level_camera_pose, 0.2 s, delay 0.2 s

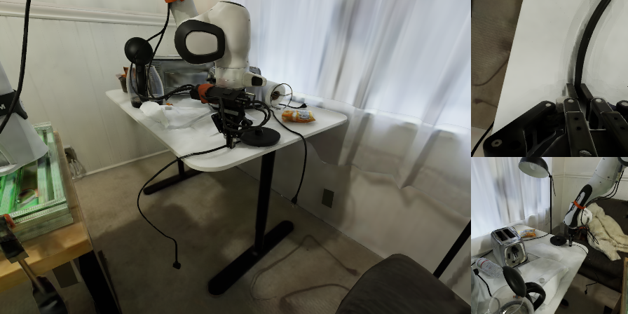R -7 270 581, 0 100 0, -84 0 54, 5. Camera 283, 1 48 88, 100 -2 0
R498567395500600500416500554005

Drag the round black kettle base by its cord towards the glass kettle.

R498566395500600500416500554000
